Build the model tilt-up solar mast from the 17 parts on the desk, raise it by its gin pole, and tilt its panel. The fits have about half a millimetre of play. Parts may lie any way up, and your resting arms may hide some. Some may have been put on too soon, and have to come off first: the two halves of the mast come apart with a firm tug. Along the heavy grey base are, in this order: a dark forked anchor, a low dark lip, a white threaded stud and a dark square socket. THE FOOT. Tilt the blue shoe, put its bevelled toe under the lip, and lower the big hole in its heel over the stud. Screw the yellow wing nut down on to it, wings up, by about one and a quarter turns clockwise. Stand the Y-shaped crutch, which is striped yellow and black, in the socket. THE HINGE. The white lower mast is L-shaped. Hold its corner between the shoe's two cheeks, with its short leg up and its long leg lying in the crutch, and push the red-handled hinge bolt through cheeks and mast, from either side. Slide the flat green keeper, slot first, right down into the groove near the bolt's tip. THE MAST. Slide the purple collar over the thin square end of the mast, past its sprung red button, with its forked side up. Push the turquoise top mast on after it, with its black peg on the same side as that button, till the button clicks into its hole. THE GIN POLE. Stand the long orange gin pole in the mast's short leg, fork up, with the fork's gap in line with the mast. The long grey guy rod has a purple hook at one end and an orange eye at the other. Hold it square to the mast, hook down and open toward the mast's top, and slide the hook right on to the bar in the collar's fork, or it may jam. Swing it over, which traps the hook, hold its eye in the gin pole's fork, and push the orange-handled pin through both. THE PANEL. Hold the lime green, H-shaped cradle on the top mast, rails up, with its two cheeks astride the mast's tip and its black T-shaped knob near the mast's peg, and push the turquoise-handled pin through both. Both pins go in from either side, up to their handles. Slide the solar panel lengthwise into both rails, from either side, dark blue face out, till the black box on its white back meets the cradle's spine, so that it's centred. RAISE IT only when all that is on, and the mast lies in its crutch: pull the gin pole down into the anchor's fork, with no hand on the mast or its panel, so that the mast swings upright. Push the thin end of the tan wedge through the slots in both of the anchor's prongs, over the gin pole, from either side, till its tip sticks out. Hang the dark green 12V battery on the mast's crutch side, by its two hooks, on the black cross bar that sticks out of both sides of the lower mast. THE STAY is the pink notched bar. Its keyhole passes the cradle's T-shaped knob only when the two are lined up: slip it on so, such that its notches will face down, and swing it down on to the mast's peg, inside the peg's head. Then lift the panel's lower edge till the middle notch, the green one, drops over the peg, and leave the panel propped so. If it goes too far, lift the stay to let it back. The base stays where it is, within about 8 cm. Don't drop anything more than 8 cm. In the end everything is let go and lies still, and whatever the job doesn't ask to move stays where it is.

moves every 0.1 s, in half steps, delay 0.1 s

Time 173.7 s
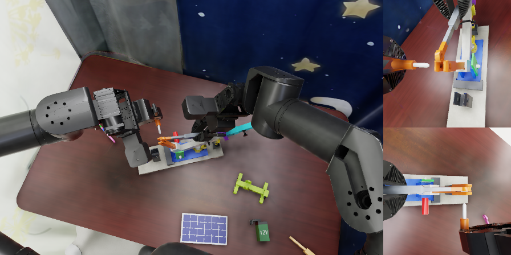C569 R504703320457590490478501598012e569607261 L476698334529589535409537481012e382629275

R493510498502500487490
R496508499504500491490
hold
hold
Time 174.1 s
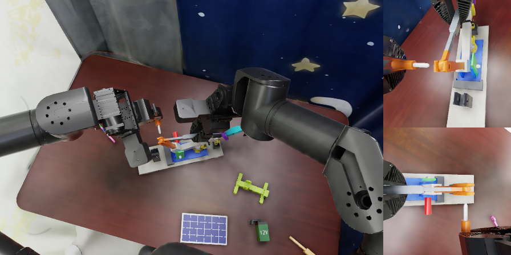C569 R503704320463593492478500598012e568608262 L476698334529589535409537481012e382629275

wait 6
R498502499
hold
Re509510504
Re509510504
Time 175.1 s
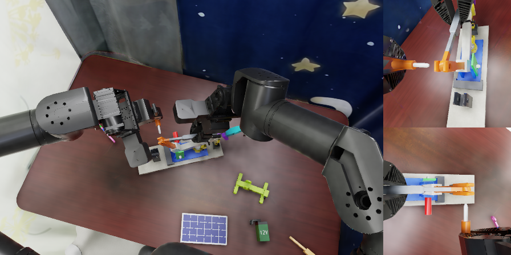C569 R503705320464593492478500598012e568608262 L476698334529589535409537481012e382629275

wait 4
R500498500
hold
hold
Re509510502
Re509510502
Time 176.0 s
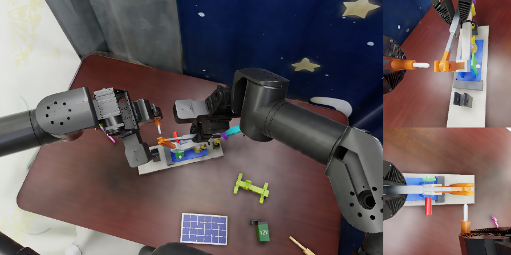C569 R503704320464593492478500598012e570609262 L476698334529589535409537481012e382629275

hold
hold
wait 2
L501500496
L500500492
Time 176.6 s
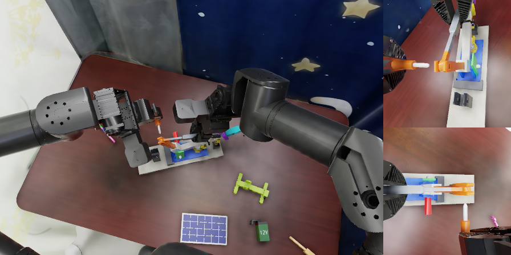C569 R503704320464593492478500598012e571610262 L476698334529589535409537481012e381629275

L501500487
Re515518502 L501498489
Re518522503 L500498492
R496498499 L498498494
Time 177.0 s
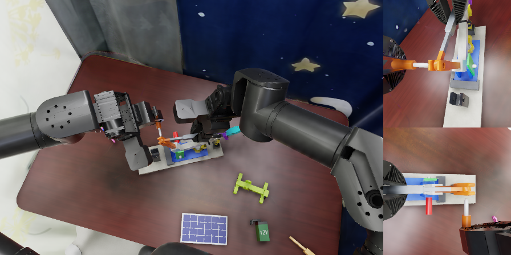C569 R503704320464593492478500598012e572611262 L476698332529589534409537481012e381629275

L499498496
L499498496
L499498496
Re516522504 L499498496
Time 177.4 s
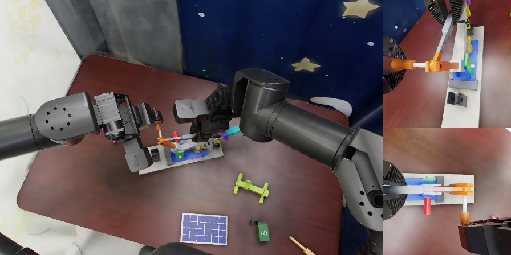C569 R503704320464593492478500598012e573612262 L476698331529589534409537481012e381629274

Re518524503 L501498496
L501498496
L498498494
L498498494
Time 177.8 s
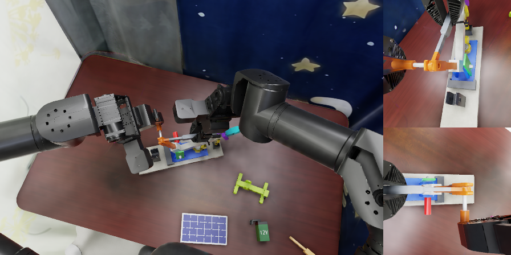C569 R503704320464593492478500598012e574615263 L476698330529589534409537481012e381629274

R502500501 L501498496
Re513522502 L501498496
Re513522502 L500500494
R498498501 L500500494
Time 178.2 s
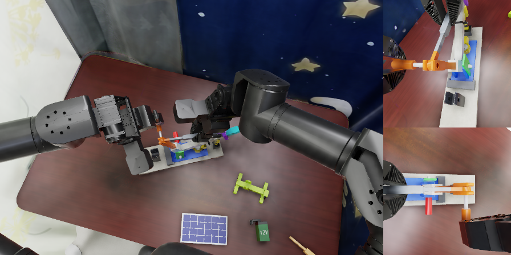C569 R503704320464593492478500598012e576616263 L477698330529589535409537481012e380630274

L500500492
R500498500 L499500490
L501500489
R500500500 L502498491
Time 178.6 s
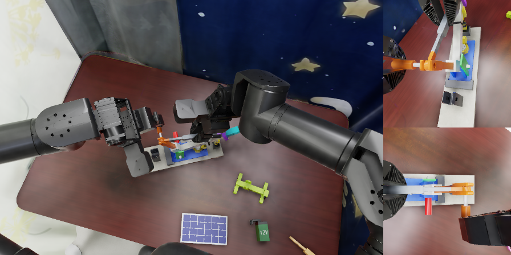C569 R503704320464593492478501598012e576617263 L477698328529589535409537481012e380630274

Re507516502 L500500494
Re507514502 L500500494
hold
hold
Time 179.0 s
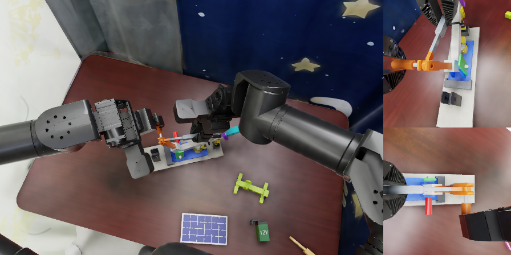C569 R503704320464593492479500598012e577619263 L477698328529589535409537481012e380630273

hold
hold
hold
hold
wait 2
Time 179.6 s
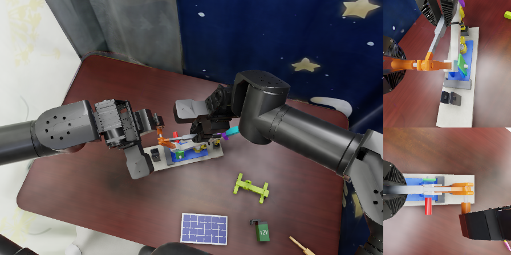C569 R503704320464593492478500598012e577619263 L477697327529589535409537481012e380630273

L501500496
L503500489
L504500486501500502490
L504500486
L504500493
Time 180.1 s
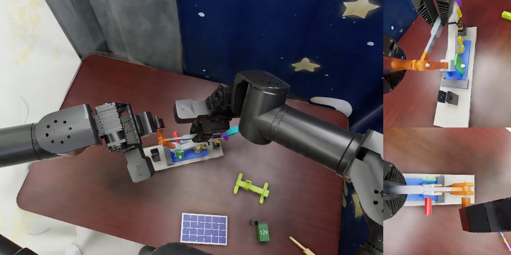C569 R503704320464593492478500598012e577619263 L477697325529589535409537481012e380630273

hold
hold
hold
R501500502500500500514 L500498500500502500514
R499500502500500500514 L500498500500502500514
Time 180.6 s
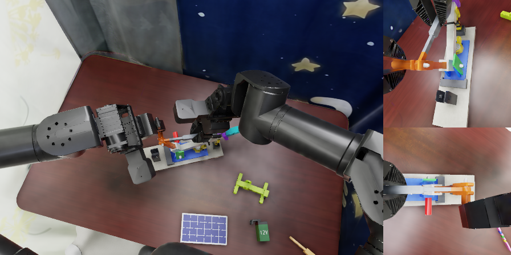C569 R503704320464593492478500598012e577619263 L478697324528589535409536481013e380630273

R498500501500500500511 L501500502500500500511
R502502499499500498505 L501500502500500500505
hold
hold
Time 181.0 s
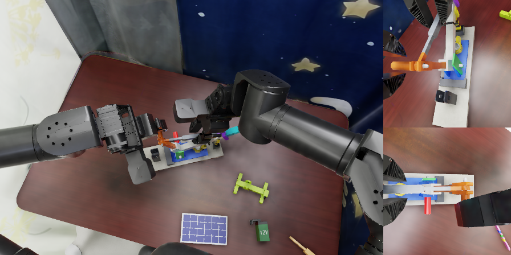C569 R503704320464593492478500598024e577619263 L478698324528589535409536482024e380630273

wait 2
R509482502 L494480493498500499500
R517462501500502500500 L488460487
R552466479499520490516 L491450498478488488500
R582482451498536478516 L499452502454478478500
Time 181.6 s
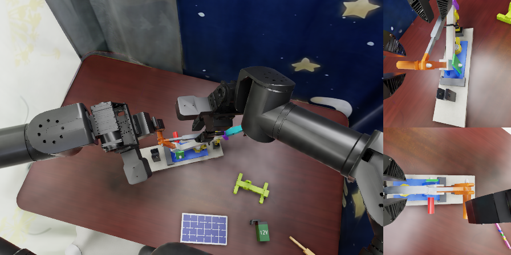C569 R506700320465594493482501598026e579616261 L477693322530591530410537478024e379630272

R593508427499536475512 L496450522447470474509
R596530416499532475505 L497452526442470473509
R595550412497532476500 L499464532440470474507
R590558416498530478500 L500470535440470474500
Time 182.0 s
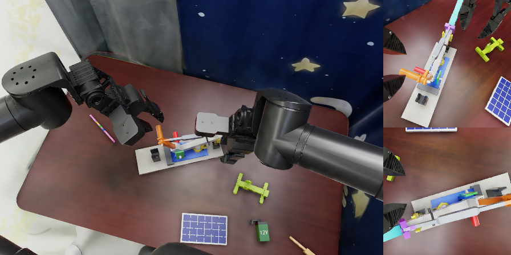C569 R526703306481598499510502599040e588608253 L477683324546589498425537445031e380629273

R578566423496530480500 L500478537438472474500e522520531
R566570433496530480500 L501482539438472474500e524528533
R543558454496522487500 L505490540438470472500
R525542472497516490500 L506494542438470472500
